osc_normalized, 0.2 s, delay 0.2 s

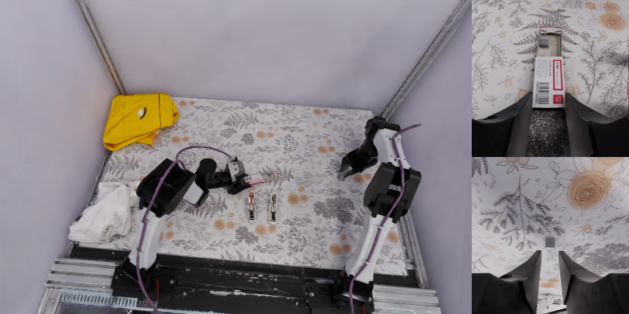R 433 -369 41, 0 4 -100, -85 -53 -2, 23. L 378 3 18, 33 -92 -22, -94 -34 -1, 37. Camera -106 25 987, 52 3 -86, 8 -100 2

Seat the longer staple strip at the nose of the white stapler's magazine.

[0.000, -0.005, 0.006, -0.011, -0.001, 0.001, 0.48, 0.000, 0.000, 0.000, 0.000, 0.000, 0.000, 0.24]
